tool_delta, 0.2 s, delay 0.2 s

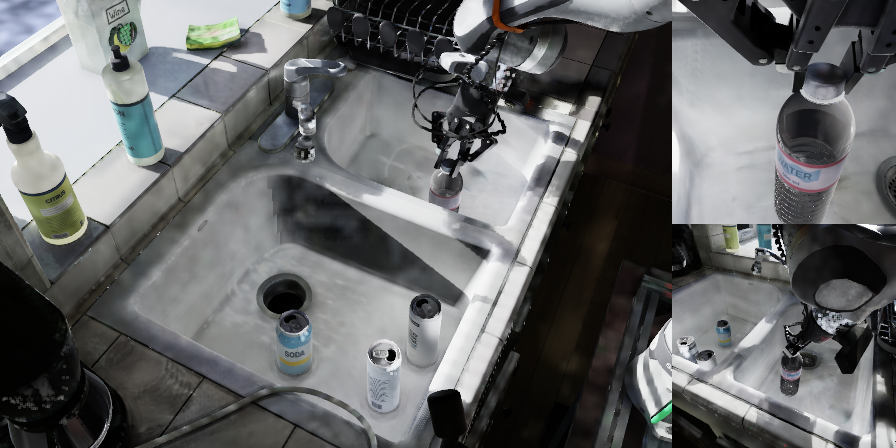R 212 854 894, -32 87 -38, -74 3 67, 29. Camera 847, 0 75 66, 100 0 0

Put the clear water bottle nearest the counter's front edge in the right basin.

R495502497496502500471
